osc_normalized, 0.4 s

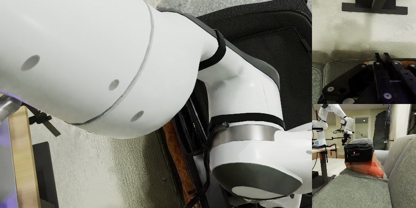R 475 -180 340, -44 6 -90, -2 100 7, 11. Camera 374 -244 1049, 10 36 -93, 96 -26 0

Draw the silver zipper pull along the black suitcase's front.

[0.000, -0.003, 0.000, 0.000, 0.000, 0.000, 0.20]
